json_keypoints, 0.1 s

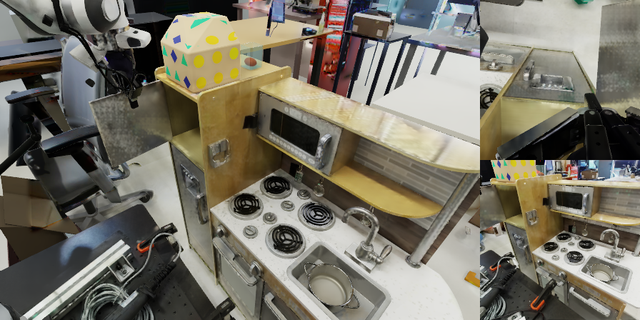R 409 444 409, 3 3 -100, -18 98 3, 0. Camera 228 -339 761, 47 64 -61, 80 -59 0
{"arm": {"points": [404.7, 439.5, 528.4, 410.4, 433.8, 408.3, 406.8, 453.5, 408.9]}}

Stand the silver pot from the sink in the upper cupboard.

{"arm": {"points": [435.2, 357.5, 528.8, 443.8, 353.6, 408.8, 439.1, 373.4, 409.5]}}
